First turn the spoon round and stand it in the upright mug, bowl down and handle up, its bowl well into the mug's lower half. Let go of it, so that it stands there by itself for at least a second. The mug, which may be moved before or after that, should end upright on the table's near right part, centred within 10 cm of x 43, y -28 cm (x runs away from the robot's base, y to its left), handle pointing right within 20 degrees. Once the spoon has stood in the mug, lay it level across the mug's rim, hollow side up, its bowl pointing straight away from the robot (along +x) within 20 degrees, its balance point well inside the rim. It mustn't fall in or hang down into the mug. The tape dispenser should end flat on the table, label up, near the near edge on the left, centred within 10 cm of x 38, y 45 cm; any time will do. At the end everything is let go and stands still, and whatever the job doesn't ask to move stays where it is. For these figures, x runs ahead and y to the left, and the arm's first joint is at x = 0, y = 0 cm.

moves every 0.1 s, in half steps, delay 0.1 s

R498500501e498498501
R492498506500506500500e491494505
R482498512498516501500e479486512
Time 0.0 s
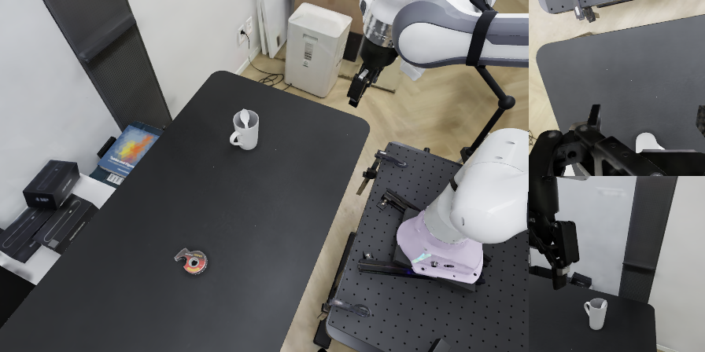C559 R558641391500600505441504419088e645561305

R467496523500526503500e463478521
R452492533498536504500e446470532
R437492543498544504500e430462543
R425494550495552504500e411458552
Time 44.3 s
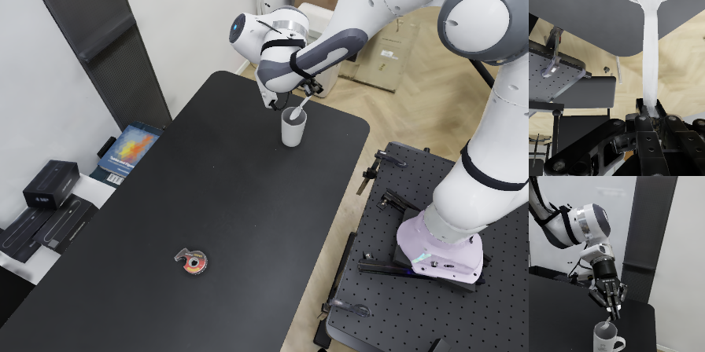C559 R542677433568571520475497597009e580565362

R467582503500512464491
R471584502499508473491
R480578503497506480491
R489568506496504485491e443566522
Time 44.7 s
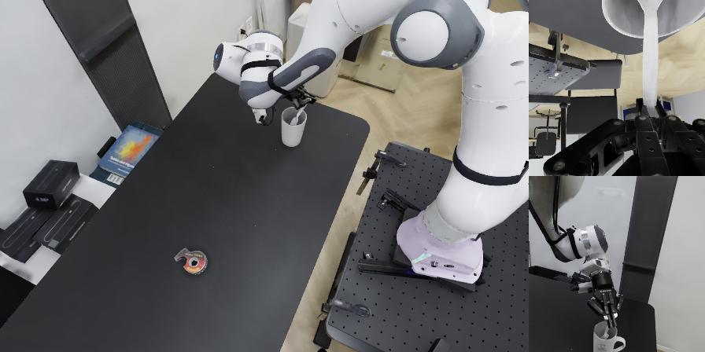C559 R539688432577560519479497598009e570576370

R497554505493504488491e453552512
R497542502494502489491
R495538497492502493491
R494536492491504495491
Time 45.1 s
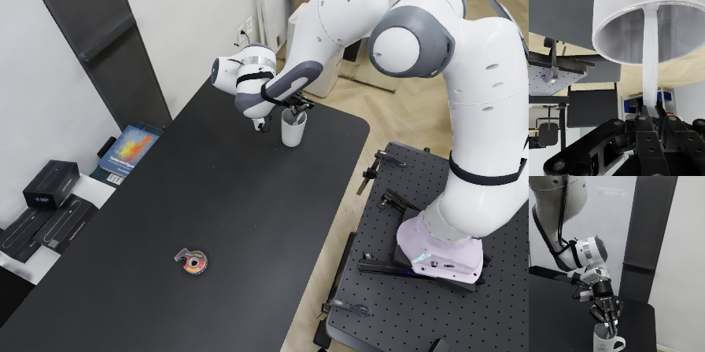C559 R538694434581556520479496598009e564582372

R497536492491504495491
R497538492491504495491
R498540491492504493491e469534499
R498534491492504493491e468530495
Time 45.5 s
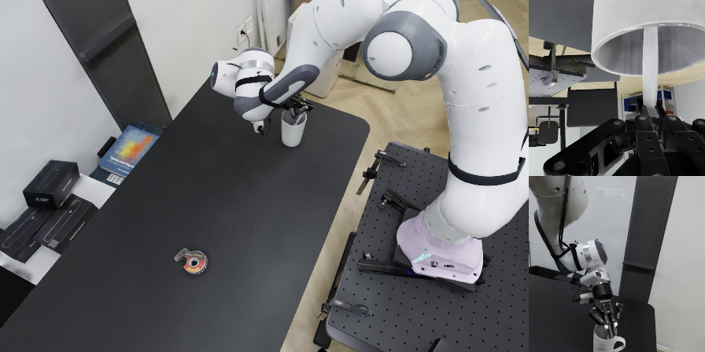C559 R538697434581555520479496598009e562585372

R494530489492504496491
R491526489489502499491
R491524489488502502491
R495524491488504502491
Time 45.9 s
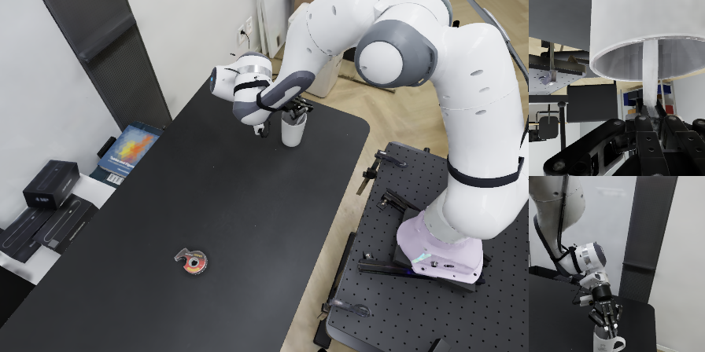C559 R538698434583552520479495598009e560586371

R497526490488504502491
R497522492488502502491
R496518495492500499491
R496510498
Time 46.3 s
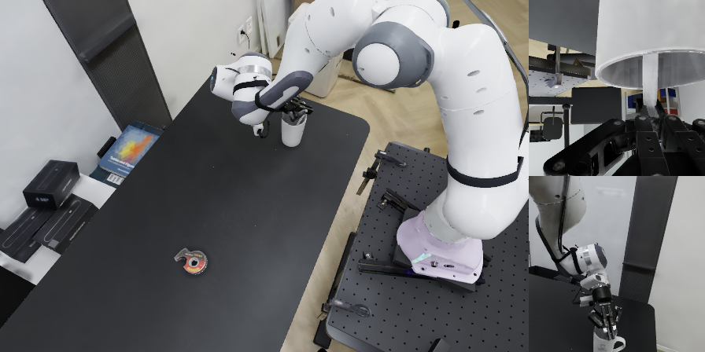C559 R538700433583554517481498598009e559587371

R497504500
hold
hold
hold
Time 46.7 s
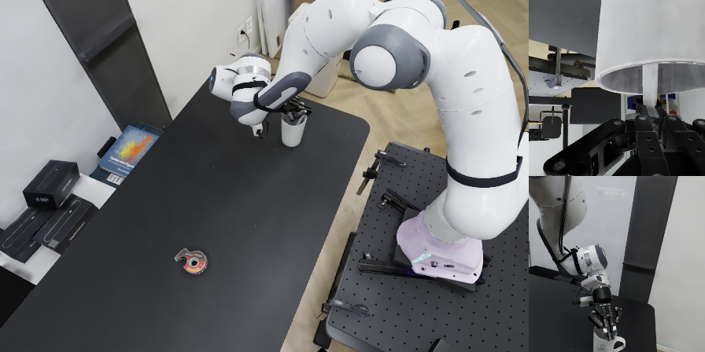C559 R538701433583554517480500598009e558588371

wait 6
R500500497500500500540
R500500497500500500540
R500500497500500500539
R501494502500500500530
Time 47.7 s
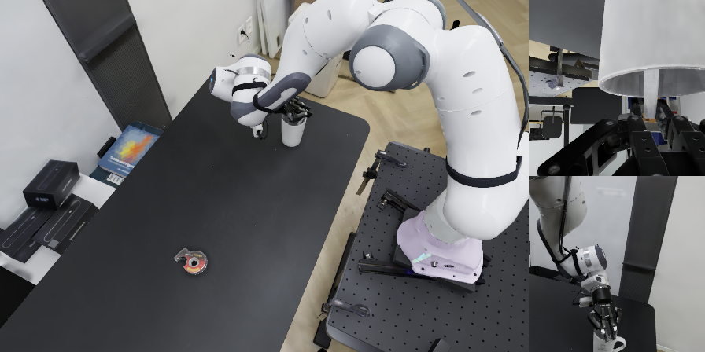C559 R538701433583554516481501598024e558589371

R500490503501500502522
R500490503501500502513
R500490503
R501492502
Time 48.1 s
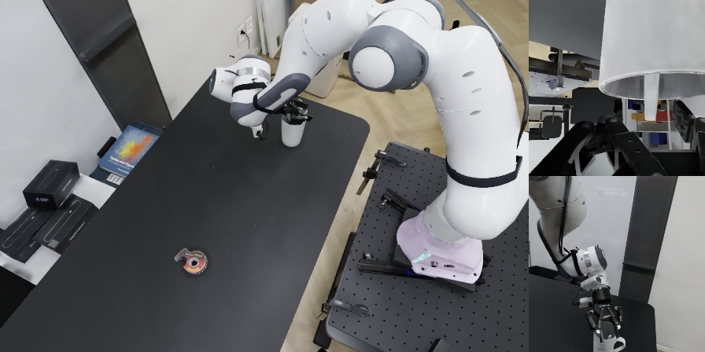C559 R538702433583554516481501598051e558589372

R503492500
R503494500
R504494499
R504498499
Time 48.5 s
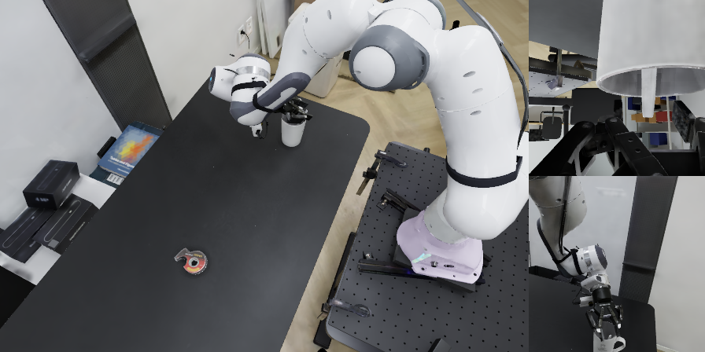C559 R537701433583554516481500598050e558588371

R506498498
R506500498
R506500498
R503500498
hold
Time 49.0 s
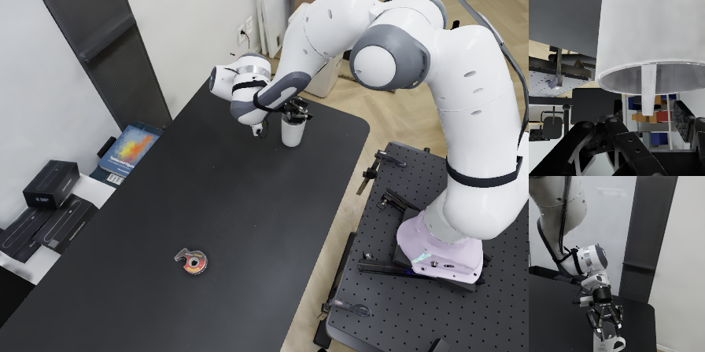C559 R538701433583554516481500598050e558588371

hold
hold
hold
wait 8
R501502502500500500460
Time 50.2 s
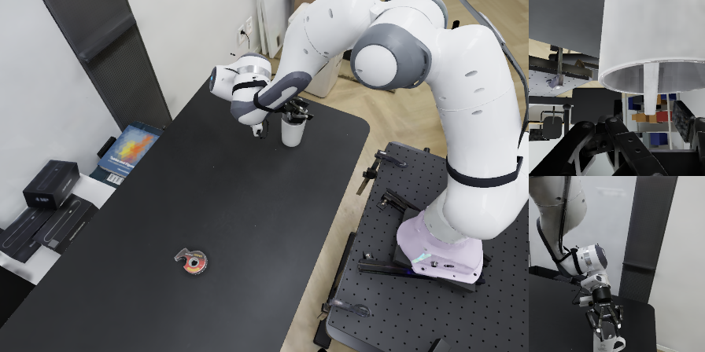C559 R538700433583554516481500598050e559588371

R501502502500500500460
R501502502500500500460
R500500500500500500462
R498500501500500500472
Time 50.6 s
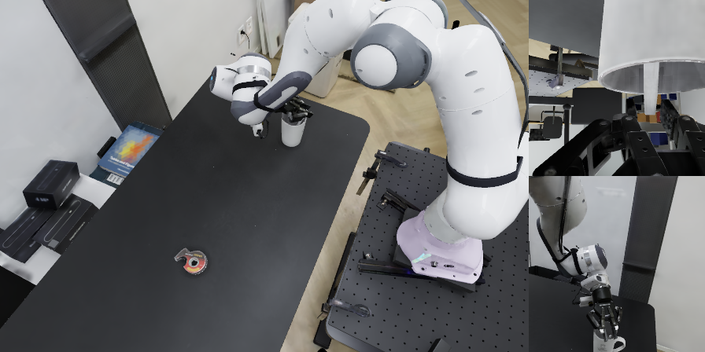C559 R538701433583554516481500598024e559588371

R498500501500500500481
R498500501500500500490
R498500501500500500491
R498500501500500500491
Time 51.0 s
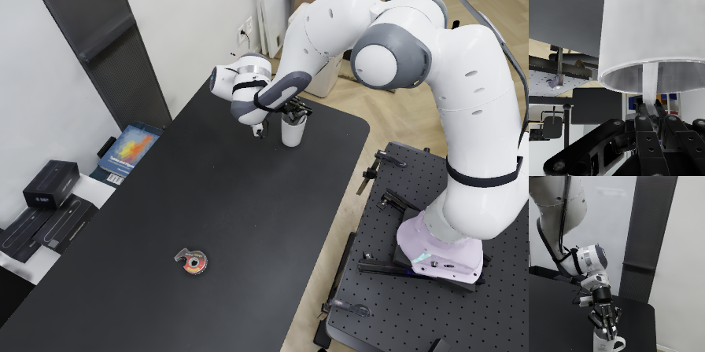C559 R538701433583554516481500598009e559587371

R498500501500500500491
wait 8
R494456499500500503491
R489412496499502506491
R505380493498510520491
R523366490496518534491
R545372482494524543491e604376438
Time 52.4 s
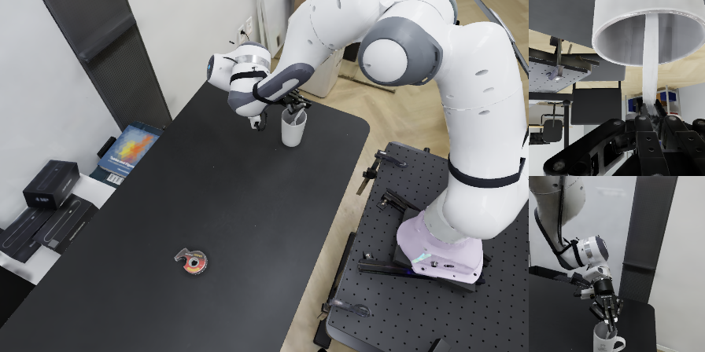C559 R536691434581557515482499598009e562582369

R560384476492524547491e614376428
R558422470497522551491
R554458465500522551491
R546496461504522553491
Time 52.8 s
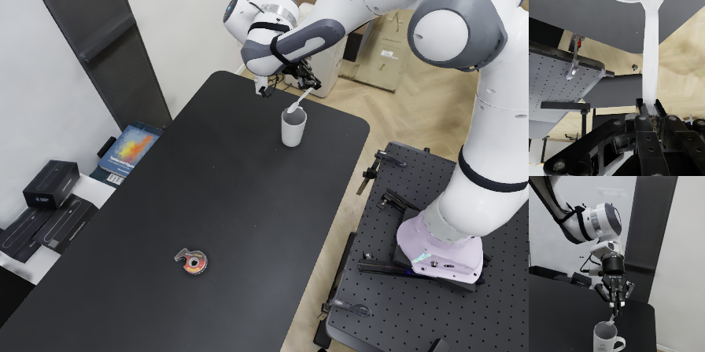C559 R542673434567574504495498600009e576567362

R540520460505522552491
R535536460508522552491
R529542459510522551491
R525546460511524553491
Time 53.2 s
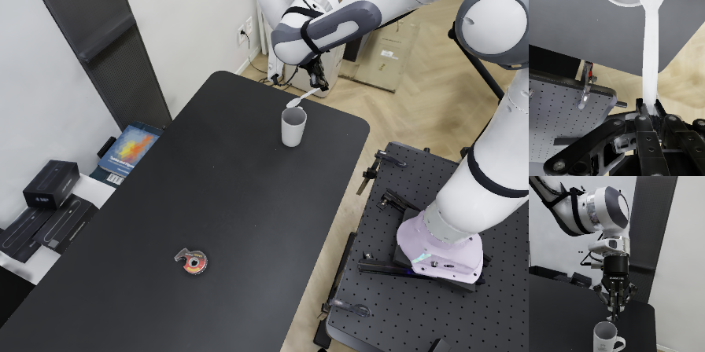C559 R547674431547588501506496600009e587559354

R520548461511526553491
R516548462511526553491
R510550464512526554491
R504550466512526554491
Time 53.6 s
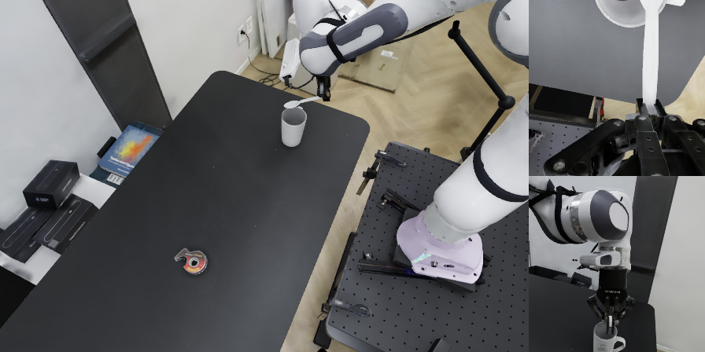C559 R548681428527596501516494598009e594555348

R502550468513526551491
R500550472513526551491
R496552475514526550491
R494554479514526550491
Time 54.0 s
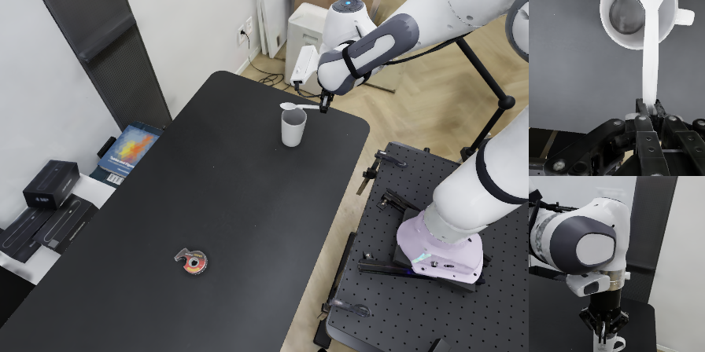C559 R546691424498600505530496595009e598553344

R493554485513524546491
R495540491511518533491
R495542497510514523491
R497542502510512515491
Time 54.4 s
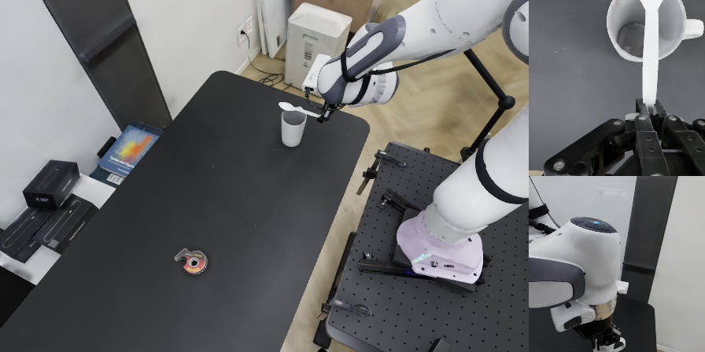C559 R544698421477597511540500592009e596554345

R498540504507510512491
R502538509506508511491
R500530516505508509491
R502528522505508506491
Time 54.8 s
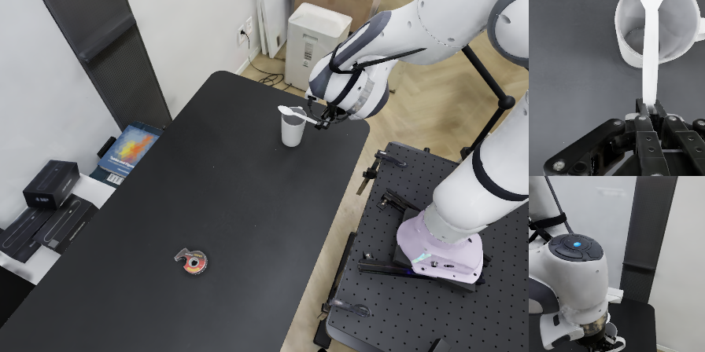C559 R543703418470594514542500591009e593555348

R502526522505508506491
R502526519505508506491
R504526518504508505491
R506520518502508503491
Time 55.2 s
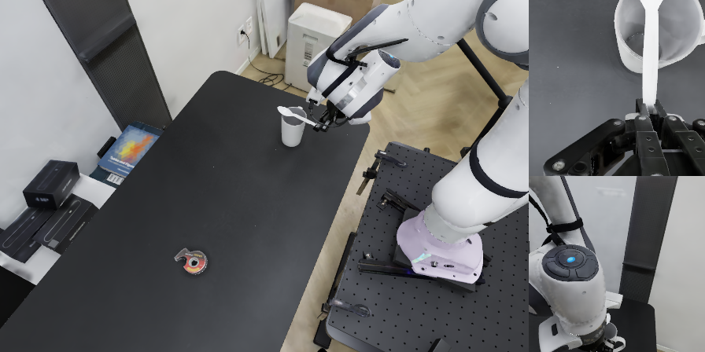C559 R542706419466593516543500591009e591557352

R508514517503508500491
R508510514502508499491
R508508514502508499491
R510506513502508499491
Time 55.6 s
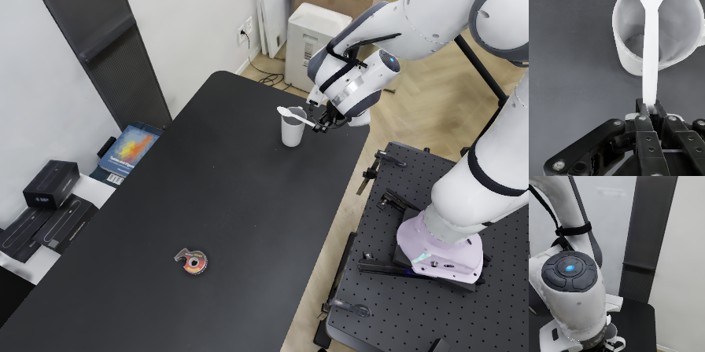C559 R542707419464592516543500590009e590558354

R512506511502508499491
R510506510
R506506508
R502504503
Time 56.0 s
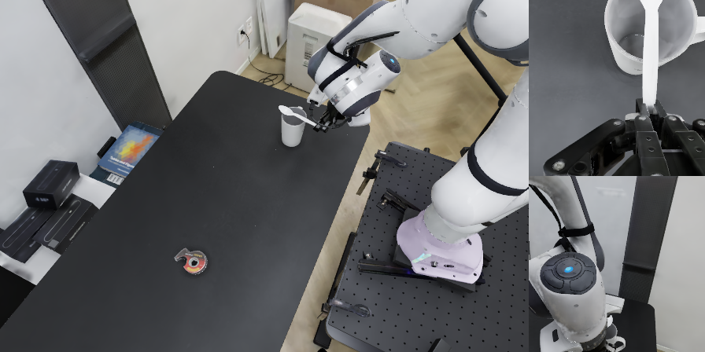C559 R543708421465592518545500589009e590558355

hold
hold
hold
hold
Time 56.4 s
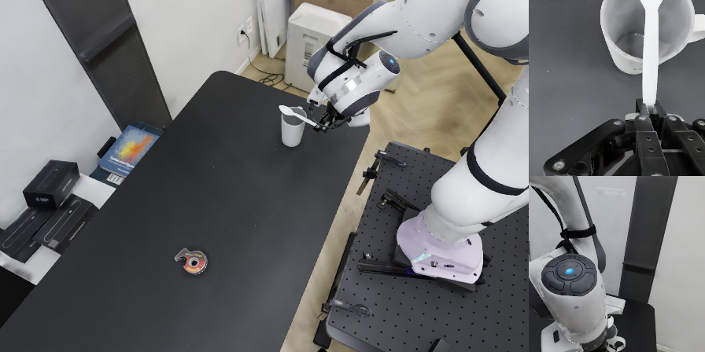C559 R543708421465592518546500589009e590559356

R500498500500498500526
R500498500500498500526
R500498500500498500525
R500498500500500500516
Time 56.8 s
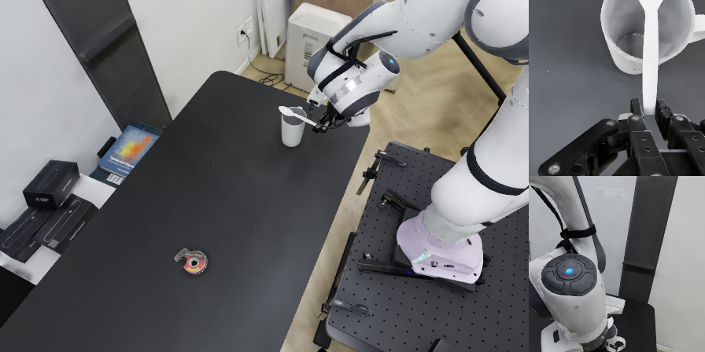C559 R543708421465592518546500589024e590559356

R500498500500500500507
hold
hold
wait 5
R498452497500500500540
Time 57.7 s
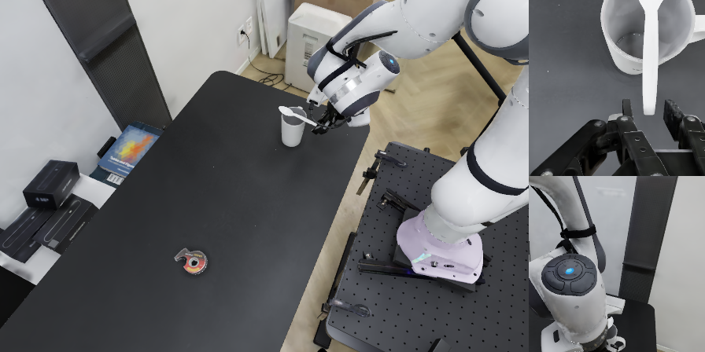C559 R543708421465592518546500589035e590559356

R495406494500500500540
R481372469498502501540
R469354435497502502540
R480390429497502502532
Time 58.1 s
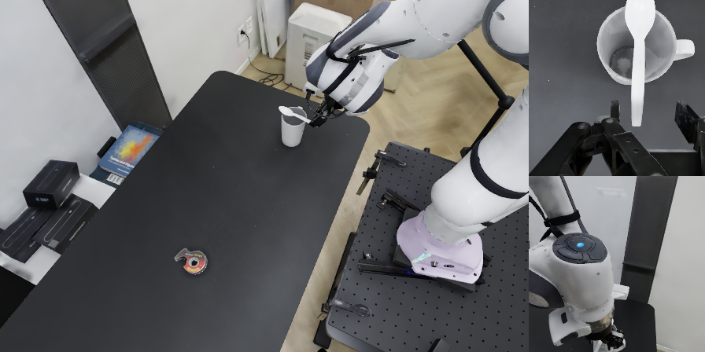C559 R539698424466592519544498590060e593555348

R496434437496502501524
R511476453496502501515
R514500469493502501506
R510508477493502501500
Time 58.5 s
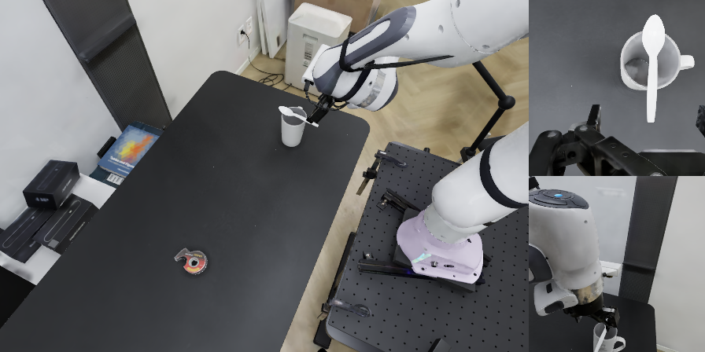C559 R537686418465592520544497590088e599551333

R504506482493502501500
R500502487
R499498493
R499496496
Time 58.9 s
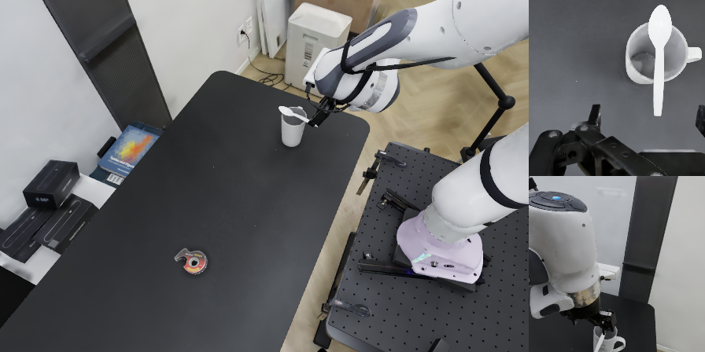C559 R538687416466592518545499589088e600551332

R500496497
hold
hold
hold
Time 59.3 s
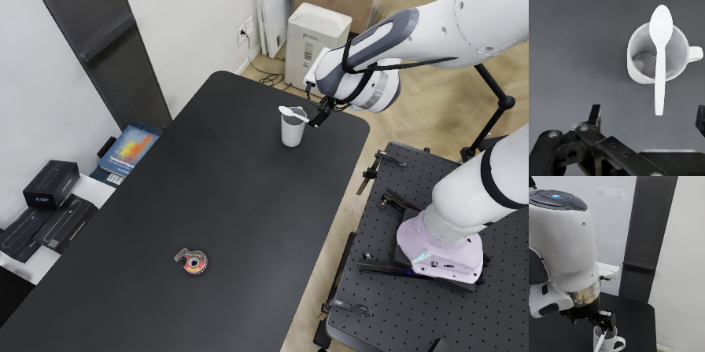C559 R538687415466592518545500589088e600551332

hold
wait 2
R489500499500494500500e497500505
R458502490503478498500e491502515
R412504476505454496500e478506530
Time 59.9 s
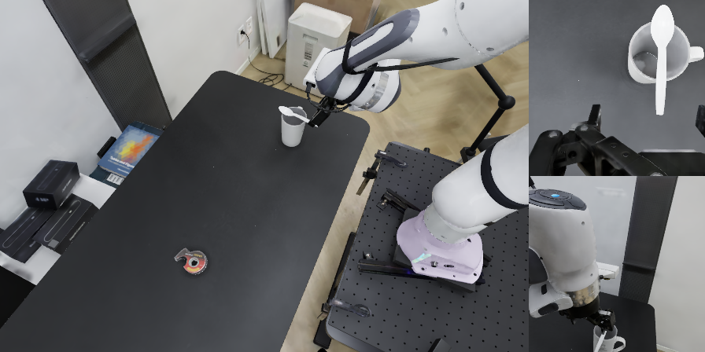C559 R537687415466592517544499590088e600551332

R358508460508424494500e462512548
R312516440509396493500e439518569
R279530415513374490500e416528584
R258544385515356490500e394540592
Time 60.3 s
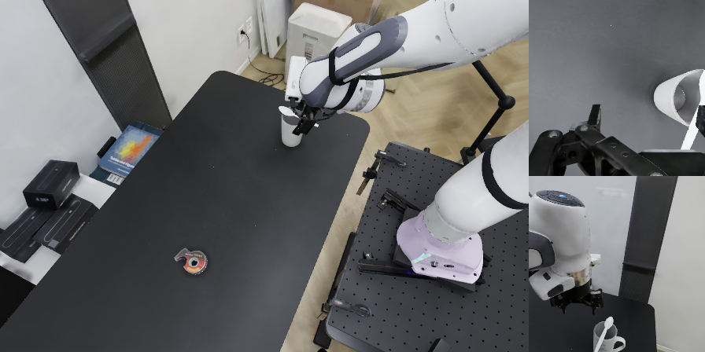C559 R519686405465593508506494600088e597552334

R320544418511394494500e410536577
R318554399513384494500e394548572
R317564372518364494500e379560563
R302576331521340491500e359574551
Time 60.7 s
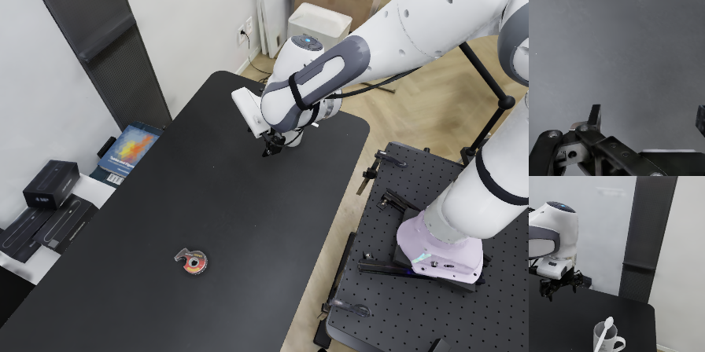C559 R491690387470595494445488583088e585556341

R346564370512382496500e383564539
R353576356515378496500e375576525
R365586349518364494500e371586511
R367596322522348493500e361600493
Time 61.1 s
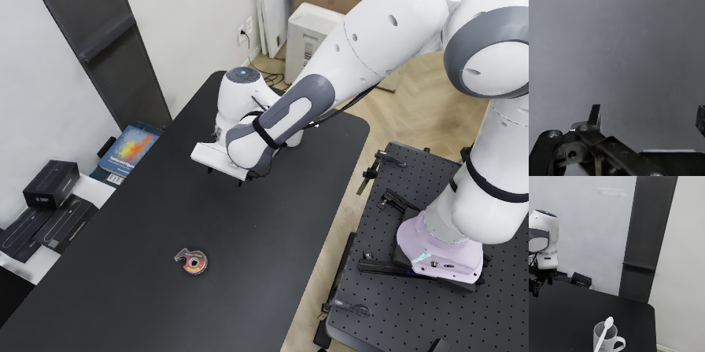C559 R472696364480597487408486536088e572562344

R371604306522348493500e358608475
R388606313521356494500e368612462
R406604337521372494500e384610457
R424592369518390494500e402602457
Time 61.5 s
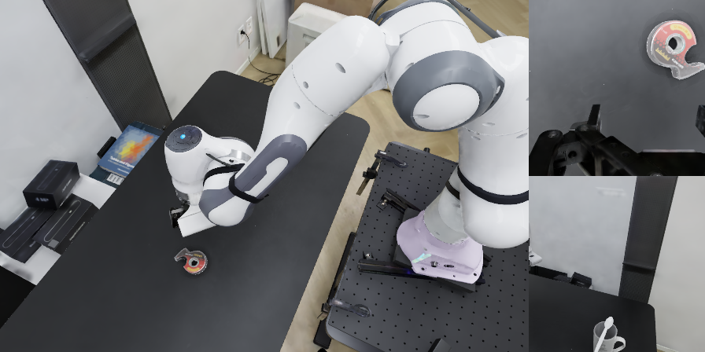C559 R457707335494599492409491460088e556573340

R438578403513414494500e423586464
R451558439508440497500e446568477
R464538470502464499500e463548489
R471526490499480498500
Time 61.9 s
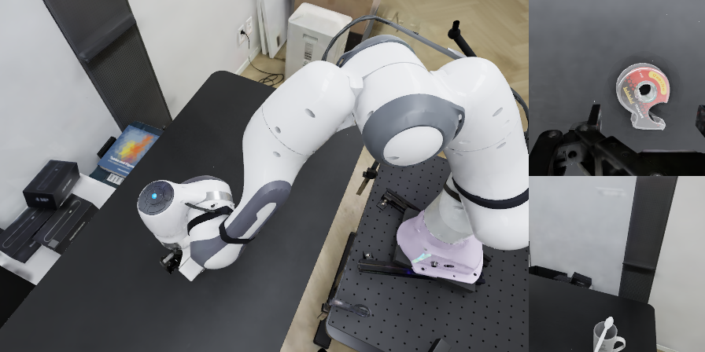C559 R450718316499600501439500421088e545583333

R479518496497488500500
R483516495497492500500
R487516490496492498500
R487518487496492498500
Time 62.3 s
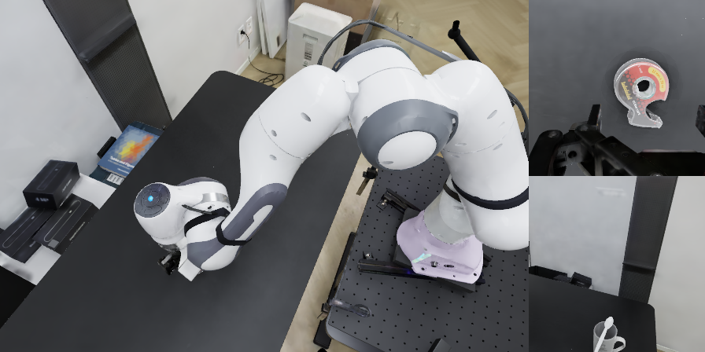C559 R448718317500600502442501419088e544585332

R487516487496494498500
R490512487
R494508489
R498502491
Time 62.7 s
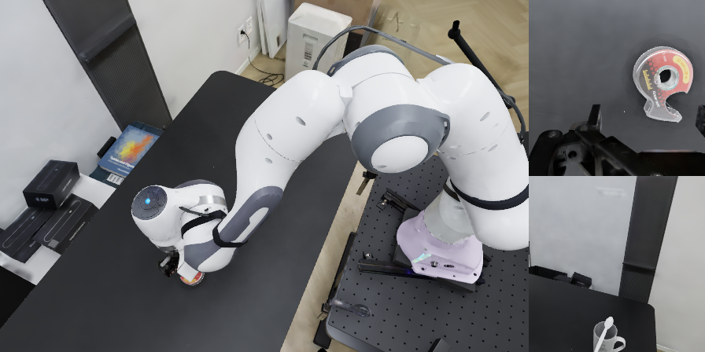C559 R447721316500600501445501417088e542587332

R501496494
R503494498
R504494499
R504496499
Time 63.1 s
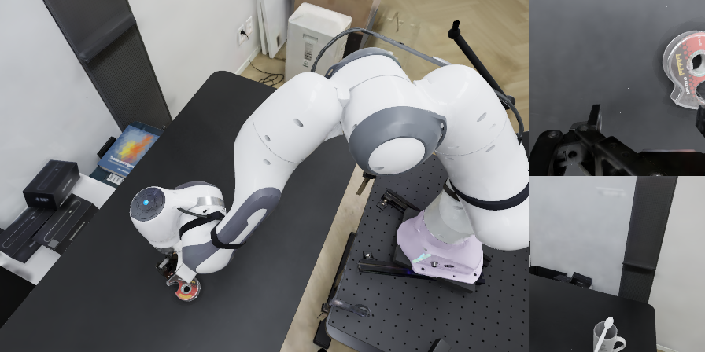C559 R446721316500600500445500417088e542588332

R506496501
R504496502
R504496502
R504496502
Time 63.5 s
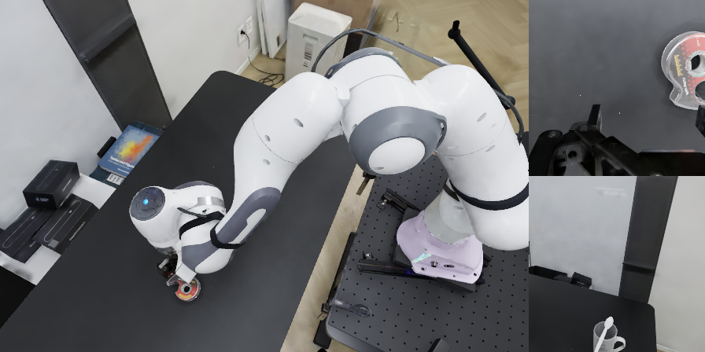C559 R446721315500600500444500417088e542588332

R504496502
R502508473
R501518446
R499524437
R494536425
R490542426
